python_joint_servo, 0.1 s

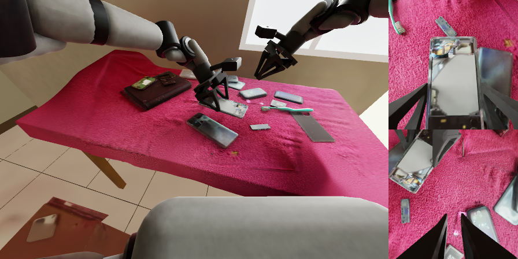R joints -101 50 -86 -73 49 4 -77, 522 -166 125, -1 53 -85, 100 5 2, 19. L joints -98 31 -91 -81 55 -8 -71, 448 -36 64, -32 -56 -76, -86 51 -1, 72. Torso joints 339. Base. Camera 64 58 329, 70 -1 -72, 0 -100 1
right.servo_j([-1.757, 0.866, -1.504, -1.277, 0.860, 0.068, -1.352])
right.gripper.move(0.019)
left.servo_j([-1.716, 0.549, -1.589, -1.410, 0.957, -0.143, -1.234])
left.gripper.move(0.072)
torso.move(0.339)
base.move(0.000, 0.000, 0.000)

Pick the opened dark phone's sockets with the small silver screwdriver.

right.servo_j([-1.738, 0.832, -1.504, -1.303, 0.891, 0.095, -1.290])
right.gripper.move(0.020)
left.servo_j([-1.754, 0.631, -1.622, -1.466, 0.975, -0.136, -1.234])
left.gripper.move(0.055)
